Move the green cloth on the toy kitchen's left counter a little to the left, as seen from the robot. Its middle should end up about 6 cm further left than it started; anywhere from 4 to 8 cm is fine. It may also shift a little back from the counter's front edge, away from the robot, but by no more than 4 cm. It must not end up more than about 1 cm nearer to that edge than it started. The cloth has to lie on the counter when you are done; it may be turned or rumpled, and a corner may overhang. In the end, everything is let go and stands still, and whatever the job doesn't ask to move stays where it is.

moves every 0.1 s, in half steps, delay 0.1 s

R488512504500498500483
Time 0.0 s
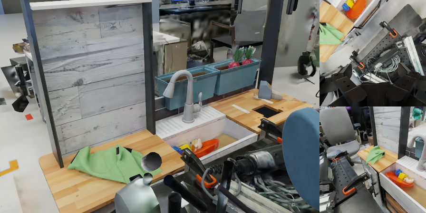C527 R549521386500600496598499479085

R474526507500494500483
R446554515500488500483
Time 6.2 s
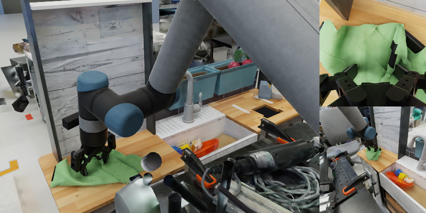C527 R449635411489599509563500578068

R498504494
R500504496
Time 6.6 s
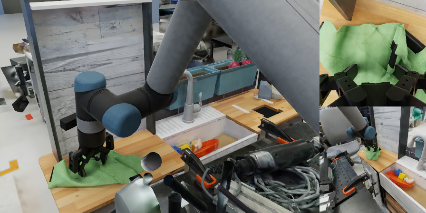C527 R448635410489599508562500578068

R504504500
R504502500
R504492500
R504482500
R506452496
R508424492
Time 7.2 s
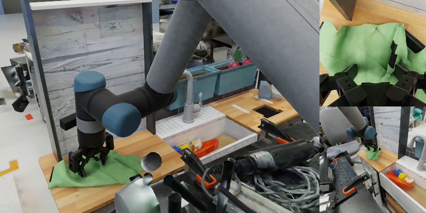C527 R448634410489599508562500578068

R518388480496500494517
R525362469492500490517
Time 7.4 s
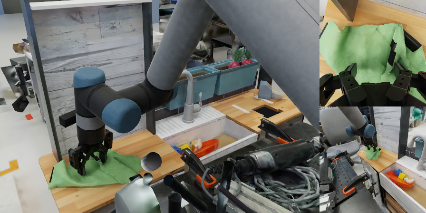C527 R449631409490599508562500578068

R531348459490500486517
R537342453488500484517
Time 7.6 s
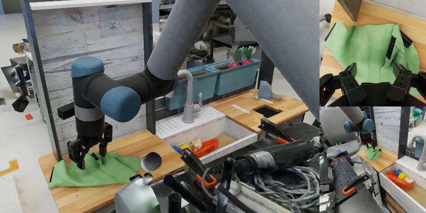C527 R450623408492599506562500578072

R535360457488500486508
R531378463490500486500
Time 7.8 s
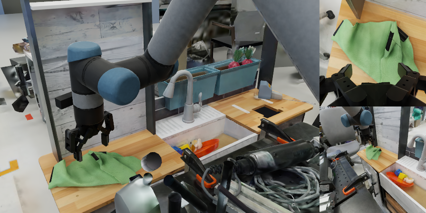C527 R452614405495600504562500578084

R523408474492500490500
R518434482496500494500
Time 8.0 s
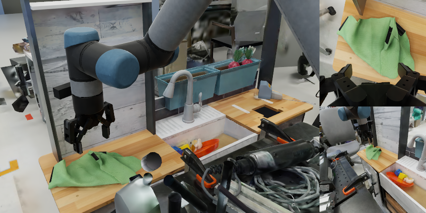C527 R454607402498600501562500578084

R512456490
R506472496
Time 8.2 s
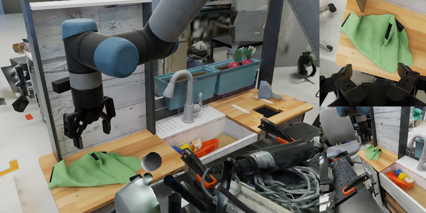C527 R455603401500600500562500578084

R504482498
R504490500
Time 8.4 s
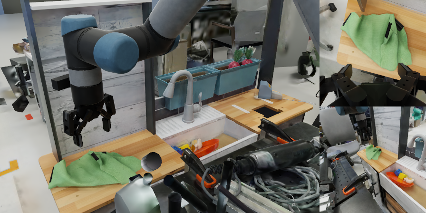C527 R455601401500600500562500578084

R502492500
R502494502
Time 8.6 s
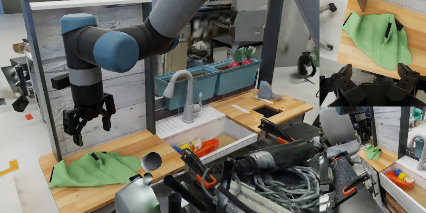C527 R455601400500600500562500578084

R502494502
R502496502
